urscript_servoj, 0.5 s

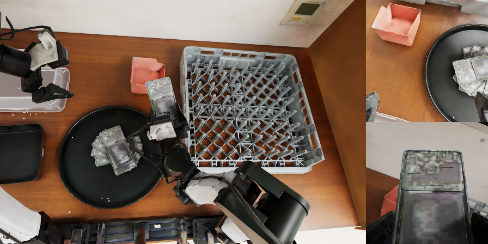R joints 47 96 20 78 40 -22, 330 -54 190, 99 13 3, 11 -94 33, 73. L joints 11 108 105 -81 41 84, 385 208 241, 19 -63 -75, -97 -25 -3, 93. Camera 48 -12 760, 39 -15 -91, -3 -99 15
servoj([0.8137, 1.6731, 0.3452, 1.3612, 0.6922, -0.3845]) # right
rq_move(56) # right
servoj([0.1947, 1.8812, 1.8347, -1.4136, 0.7151, 1.4585]) # left
rq_move(0) # left

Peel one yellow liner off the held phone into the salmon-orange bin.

servoj([0.8137, 1.6722, 0.3207, 1.3898, 0.6013, -1.6273]) # right
rq_move(109) # right
